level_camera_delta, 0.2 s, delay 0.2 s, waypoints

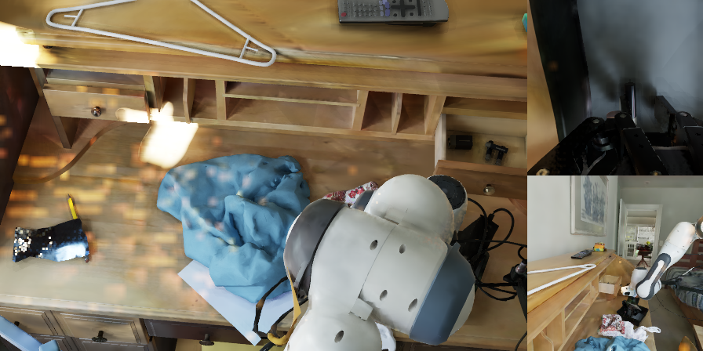R 313 1331 677, 9 99 14, -51 17 -84, 26. Camera 1352, 0 83 56, 100 0 0

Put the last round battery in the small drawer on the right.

R503509510501499500499
